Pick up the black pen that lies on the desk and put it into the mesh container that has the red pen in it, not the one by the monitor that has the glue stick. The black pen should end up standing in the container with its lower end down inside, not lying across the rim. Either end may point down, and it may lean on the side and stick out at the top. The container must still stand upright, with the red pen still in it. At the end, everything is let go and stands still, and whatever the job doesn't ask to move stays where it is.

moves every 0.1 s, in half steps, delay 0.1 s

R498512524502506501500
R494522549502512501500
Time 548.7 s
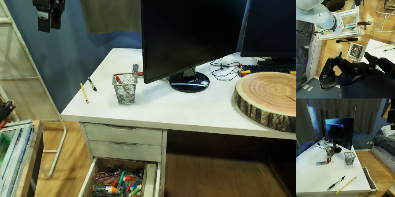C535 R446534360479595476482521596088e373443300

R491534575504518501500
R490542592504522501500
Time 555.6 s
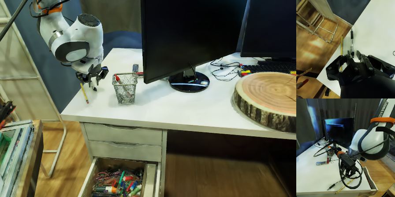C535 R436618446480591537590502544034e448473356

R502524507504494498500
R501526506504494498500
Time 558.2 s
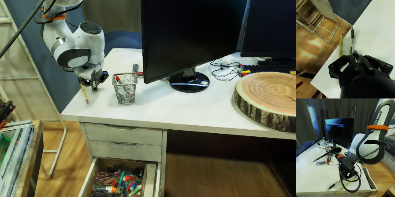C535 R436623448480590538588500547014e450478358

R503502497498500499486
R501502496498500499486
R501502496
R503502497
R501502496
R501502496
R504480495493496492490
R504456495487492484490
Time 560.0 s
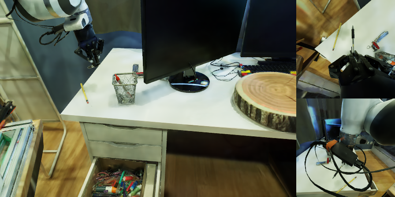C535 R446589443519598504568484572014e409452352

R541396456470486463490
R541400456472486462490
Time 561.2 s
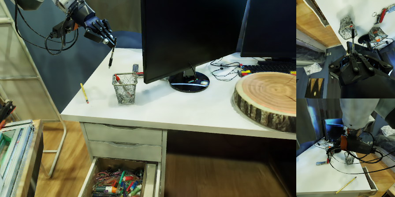C535 R470563426571567479534492594014e404447345

R517478470489494481490
R513482474491496485490
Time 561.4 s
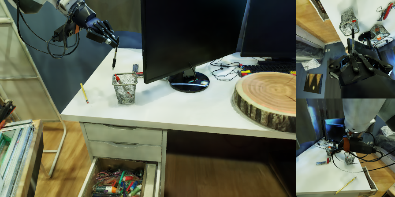C535 R473562424576562479531495595014e404447345

R512484479491496485490
R513486480493496484490
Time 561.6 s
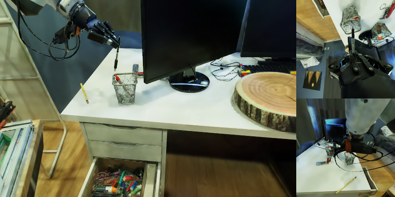C535 R474562422578559479529497596014e404447345

R512488482494496485490
R511488483494498485490
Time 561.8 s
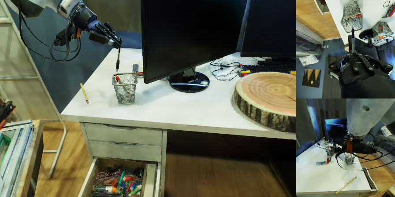C535 R476562421580556479527498596014e404448345

R509488482494498485490
R508486483494498485490
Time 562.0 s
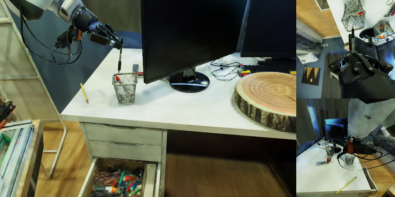C535 R477562420582553479525499597014e403448346

R504486488496498489490
R500486490499500492490
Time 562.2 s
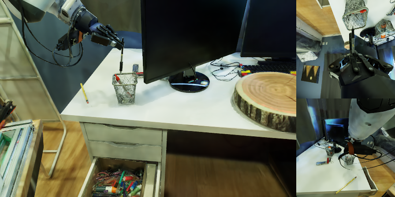C535 R478562420583551479524501597014e403448346

R498484493502502494490
R495484493502502494490
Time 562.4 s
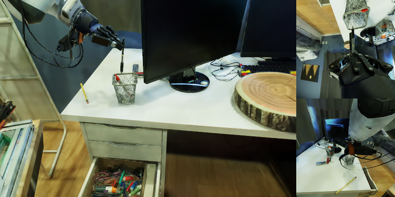C535 R478563419584550479524501597014e403448346

R495484493502502494490
R495484493
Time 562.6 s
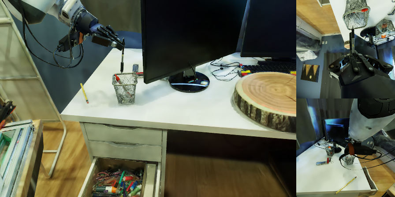C535 R478562419584550479524501597014e403448346

R494486495
R495490496
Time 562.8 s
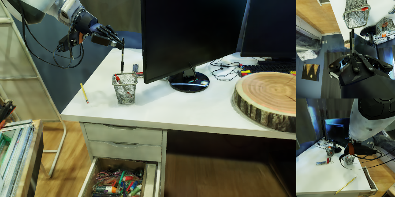C535 R478562419585548479524501597014e403448346

R498492496
R498494496
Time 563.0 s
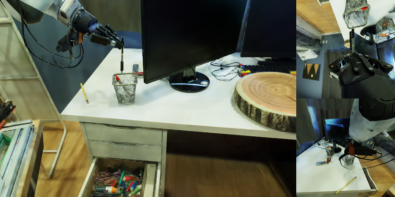C535 R478561419585548478524500597014e402448346

R500494497
R500496497
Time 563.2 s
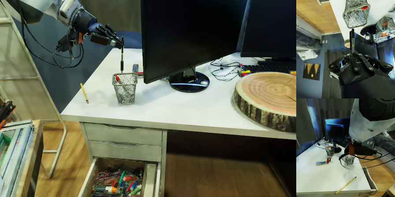C535 R478561419585547478525500597014e402448346

R500496497
hold
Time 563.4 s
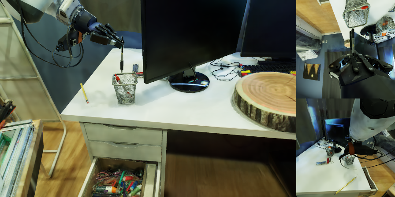C535 R478561419585548479525500597014e403448346

hold
hold
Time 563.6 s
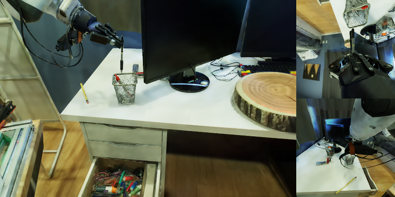C535 R478560418585548479525500597014e403448345

hold
hold
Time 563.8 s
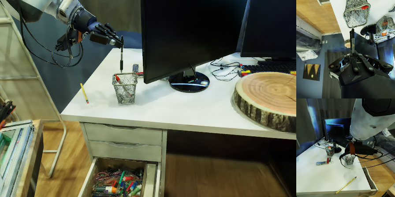C535 R478560418585548479525500597014e403448345

R496532502
R490562502
R491560505
R491582511
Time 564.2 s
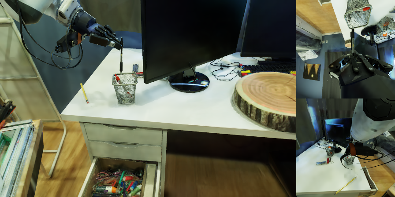C535 R477562417585548478525500597014e402448346

R493596515
R496604515
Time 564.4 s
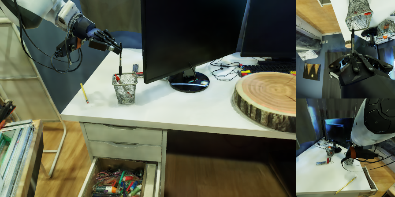C535 R476567417585548478524501597014e402450348

R500584516
R504576521
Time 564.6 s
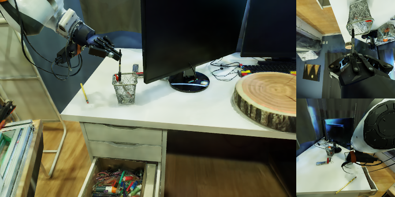C535 R475573416585548478524501597014e401452352

R504568524
R503564525
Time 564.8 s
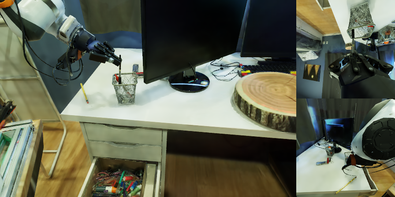C535 R475577416585547478525501597014e400454354

R504562524
R504558524
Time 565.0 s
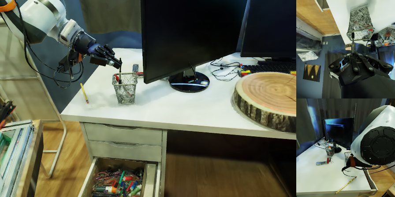C535 R475580416585547478525501597014e400456356

R504552524
R504548521
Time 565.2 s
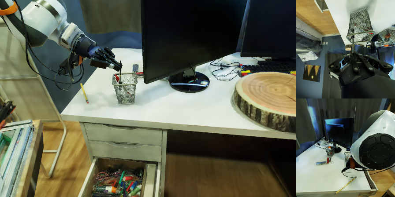C535 R475582416585547478525501597014e400457358

R504540521
R502540520
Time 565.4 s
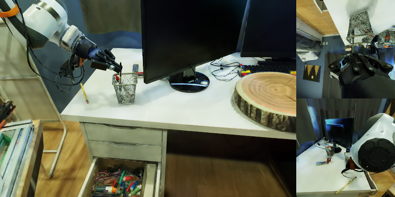C535 R475584417585547478525501597014e400458359

R502540520
R503542518
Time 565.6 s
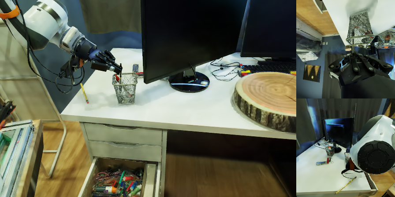C535 R474585417585547478525501597014e399459360

R503538518
R503534518e494524523
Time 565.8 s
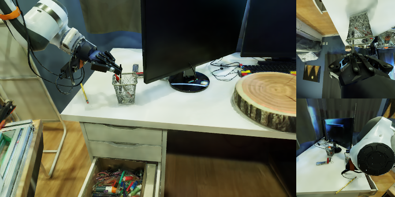C535 R474586417585547478525501597014e399459361

R503530518e494522521
R503528518
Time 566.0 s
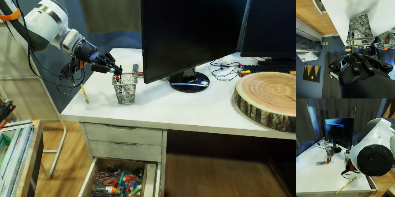C535 R474587417585547478524501597014e399460361

R505524517
R505524517
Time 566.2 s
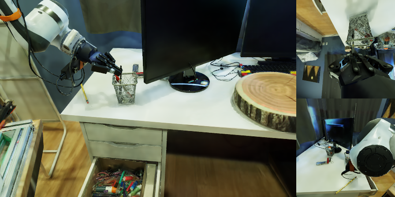C535 R474587417585547478524501597014e399460361

R504520514
R502514507
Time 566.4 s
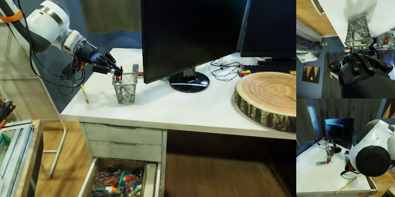C535 R475588418585548479524500597014e399461362

R500508503
R497504500
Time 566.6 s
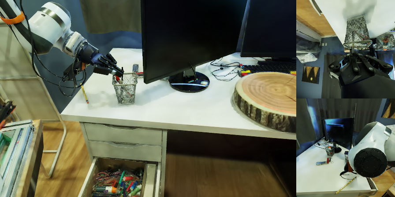C535 R475590419585548479524500597014e399462363

R496498499
R497496497
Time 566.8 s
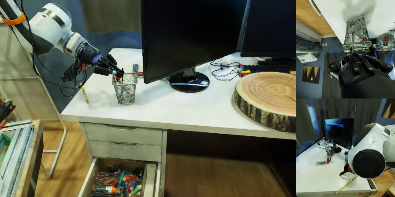C535 R475590419585548479524500597014e399463364

R497496497
R498496496
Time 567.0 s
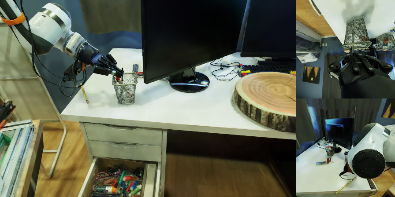C535 R475590420585548479524500597014e399463364

R498496496
R498496496
R498496496
R498496496
R498498496
R498498496
R498498496
R498498496
R498498496
R498496496
R500496497
hold
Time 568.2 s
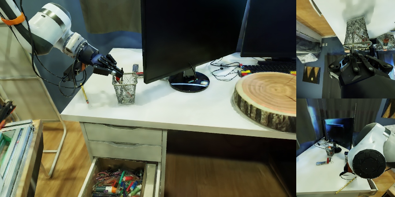C535 R475590419585548479525500597014e398463364

hold
hold
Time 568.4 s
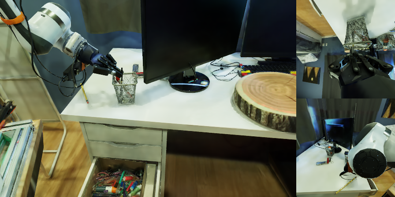C535 R475590419585548479525500597014e399463364

hold
hold
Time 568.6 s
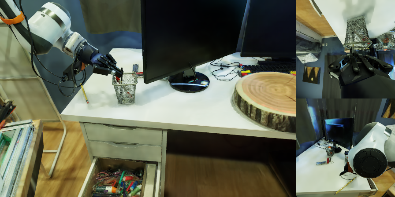C535 R475590419585548479525500597014e399462363

hold
R502500501499500502517
R502500501500500500517
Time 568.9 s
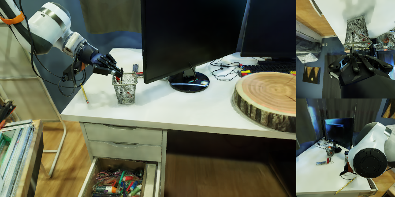C535 R475590419585548479525500597014e399462363

R502500501500500500517
R502500501500500500509
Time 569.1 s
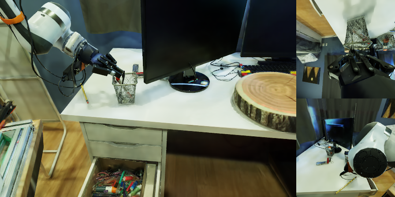C535 R475590419585548479524500597026e399462363

hold
hold
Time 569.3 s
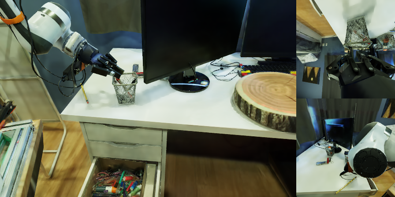C535 R475590419585548479524500597031e399462363

hold
hold
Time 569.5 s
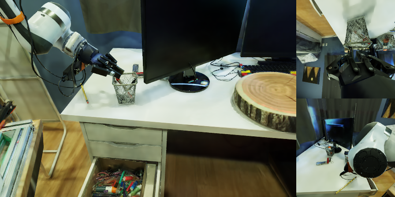C535 R475590419585548479524500597031e399462363

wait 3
R492478504
R482454506
R468418508500500500533
R454392506500502500533
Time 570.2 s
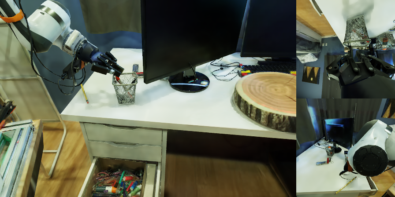C535 R474587420585548479524500597032e399461362

R445386505500500500540
R444392499499500502540
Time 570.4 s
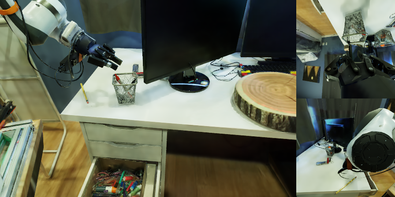C535 R472579422585548479525500597047e398457358

R458430492499500502537
R474464487499500502529
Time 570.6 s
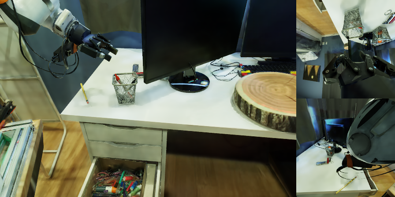C535 R469571423585548479524499597064e398453353

R486490486498502499520
R493502487498502499511
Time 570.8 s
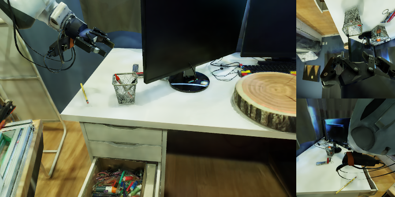C535 R467567423585549479524499597081e399451351

R493504489
R492504494
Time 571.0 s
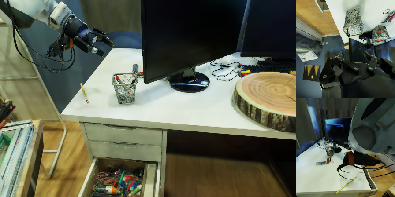C535 R467568422585549479524500597088e399451350

R493502497
R494500498
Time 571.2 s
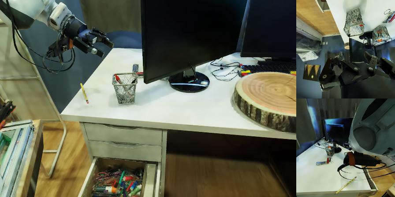C535 R467568421585549479524500597088e399451350

R496500499
hold
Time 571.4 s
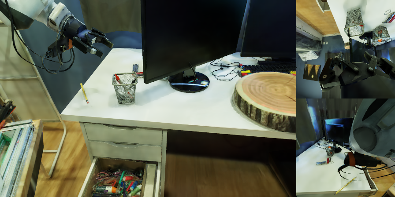C535 R466568421585549478524501597088e399451350

hold
hold
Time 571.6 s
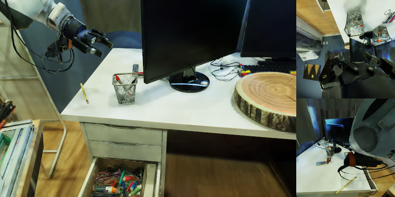C535 R466568421585549478524501597088e398451350

hold
hold
hold
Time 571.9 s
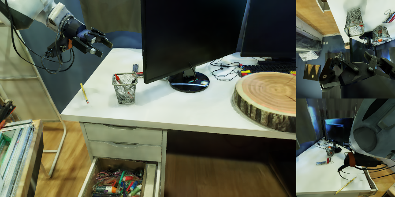C535 R466568421585549478525500597088e398451350

hold
hold
